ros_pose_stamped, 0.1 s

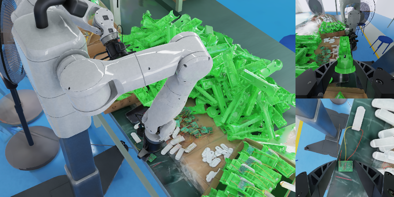R 220 -178 14, -4 17 -98, 96 26 1, 48. L 268 64 226, 0 -81 -58, -100 0 0, 53. Camera -205 -829 1141, 37 59 -71, 85 -53 0
right_pose: {position: {x: 0.2196, y: -0.1782, z: 0.0136}, orientation: {x: -0.604, y: -0.792, z: -0.055, w: 0.067}}
right_gripper: {position: 0.0476}
left_pose: {position: {x: 0.2680, y: 0.0639, z: 0.2262}, orientation: {x: 0.630, y: -0.629, z: 0.321, w: 0.324}}
left_gripper: {position: 0.0531}

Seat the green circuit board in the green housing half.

right_pose: {position: {x: 0.2196, y: -0.1785, z: 0.0139}, orientation: {x: -0.604, y: -0.792, z: -0.055, w: 0.067}}
right_gripper: {position: 0.0429}
left_pose: {position: {x: 0.2682, y: 0.0638, z: 0.2264}, orientation: {x: 0.630, y: -0.629, z: 0.321, w: 0.324}}
left_gripper: {position: 0.0129}
